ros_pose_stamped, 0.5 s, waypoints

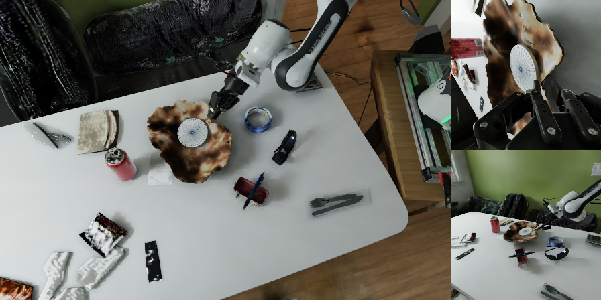R 754 76 63, 55 46 -70, -52 -47 -71, 23. Camera 674 623 881, 3 -46 -89, -100 -7 0
pose: {position: {x: 0.7539, y: 0.0761, z: 0.0632}, orientation: {x: -0.840, y: 0.381, z: -0.169, w: 0.348}}
gripper: {position: 0.0233}

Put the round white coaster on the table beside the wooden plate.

pose: {position: {x: 0.7611, y: 0.0861, z: 0.0477}, orientation: {x: -0.839, y: 0.383, z: -0.169, w: 0.347}}
gripper: {position: 0.0230}
